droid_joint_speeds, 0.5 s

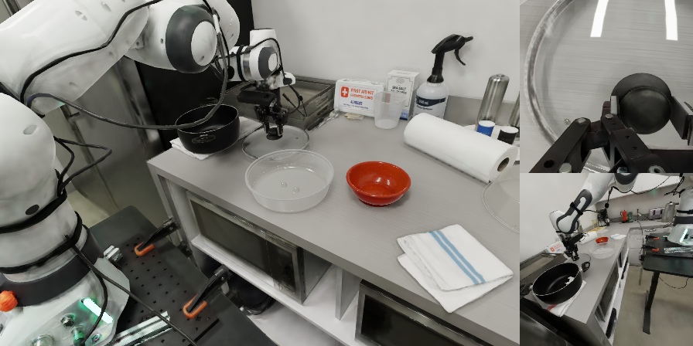R joints 15 70 9 -56 -13 125 16, 722 261 65, -1 -2 -100, -17 99 -2, 47. Camera 41 -464 578, 52 64 -57, 71 -69 -12

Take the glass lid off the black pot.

[0.01, 0.07, 0.00, 0.06, 0.00, 0.01, 0.00, 0.92]
